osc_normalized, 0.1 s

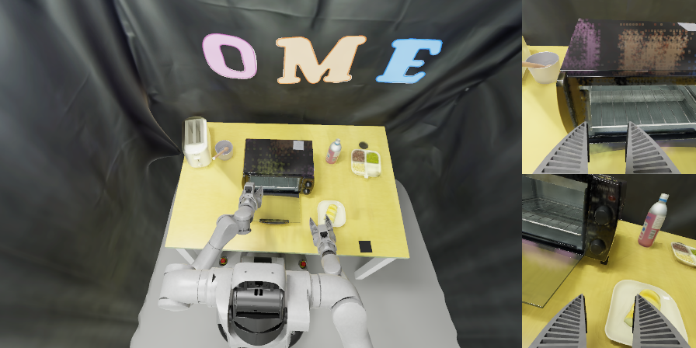R 410 -274 76, 86 3 -50, 16 -96 21, 67. L 539 48 141, 76 -9 -64, -8 -100 6, 53. Camera -118 -12 1451, 49 2 -87, 3 -100 -1

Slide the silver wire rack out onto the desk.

[0.029, -0.085, -0.025, 0.076, 0.041, -0.149, -0.29, 0.034, -0.065, -0.050, 0.025, -0.009, 0.022, 0.36]
